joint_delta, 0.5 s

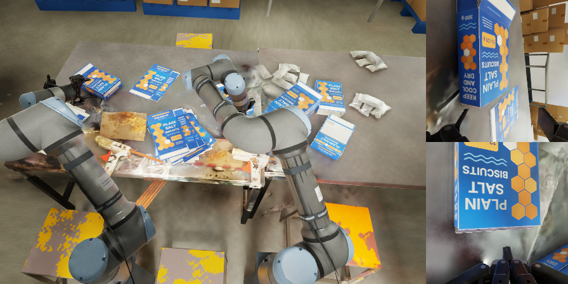R joints -63 -147 -43 -250 -68 178, 718 -200 76, 31 -26 -91, 39 -84 37, 1. L joints -46 -139 -83 -15 34 -37, 805 590 118, 79 -39 -47, 42 -22 88, 88. Camera -113 -49 1037, 56 0 -83, 3 -100 2

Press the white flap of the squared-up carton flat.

R500451540505500500499
